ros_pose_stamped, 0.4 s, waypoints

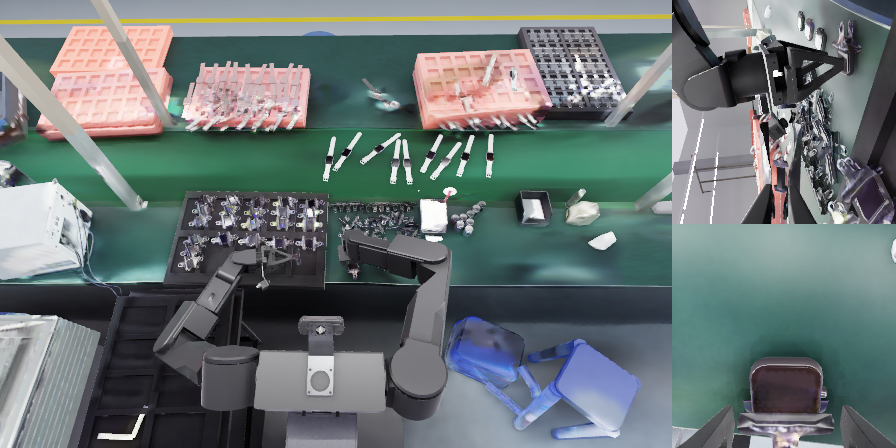R 448 -76 36, -13 -3 -99, 19 -98 0, 54. L 423 150 141, 18 -97 -18, -3 17 -98, 8. Camera -86 -47 1352, 47 3 -88, 2 -100 -2
right_pose: {position: {x: 0.4482, y: -0.0760, z: 0.0356}, orientation: {x: 0.993, y: 0.096, z: -0.068, w: 0.008}}
right_gripper: {position: 0.0539}
left_pose: {position: {x: 0.4228, y: 0.1501, z: 0.1409}, orientation: {x: -0.070, y: 0.763, z: -0.640, w: 0.057}}
left_gripper: {position: 0.0080}

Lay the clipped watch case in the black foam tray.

right_pose: {position: {x: 0.4471, y: -0.0767, z: 0.0214}, orientation: {x: 0.993, y: 0.096, z: -0.068, w: 0.008}}
right_gripper: {position: 0.0550}
left_pose: {position: {x: 0.4227, y: 0.1501, z: 0.1407}, orientation: {x: -0.070, y: 0.764, z: -0.639, w: 0.057}}
left_gripper: {position: 0.0000}
